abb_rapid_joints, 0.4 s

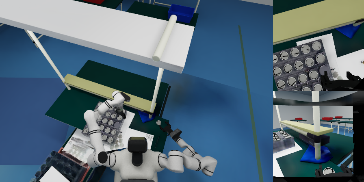R joints -7 70 -140 -88 -148 30 194, 352 -251 82, 79 49 -37, 53 -85 0, 61. L joints -85 -73 122 65 88 106 -195, 371 139 234, 0 0 -100, -58 -82 0, 61. Camera -123 14 1387, 55 0 -84, 1 -100 1
T_ROB_R: MoveAbsJ [-7.4,70.1,-140.3,-88.0,-147.9,29.6,193.9], vmax, fine, tool0;
T_ROB_R: g_MoveTo 61.2;
T_ROB_L: MoveAbsJ [-84.9,-73.4,121.9,65.4,88.2,105.9,-195.3], vmax, fine, tool0;
T_ROB_L: g_MoveTo 61.2;

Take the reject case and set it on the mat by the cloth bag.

Stop;
